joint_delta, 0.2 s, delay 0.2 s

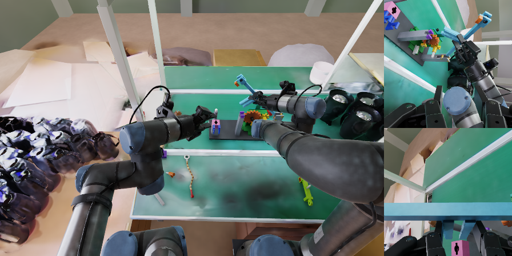R joints -95 -104 -115 2 123 31, 640 -278 283, 72 49 -50, -1 -71 -70, 37. L joints -81 -55 -137 -29 39 -53, 381 -49 409, 59 -70 -40, 20 -36 91, 40. Camera -85 -1 914, 65 2 -76, 3 -100 -1

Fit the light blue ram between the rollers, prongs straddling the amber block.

R488491500504510492463
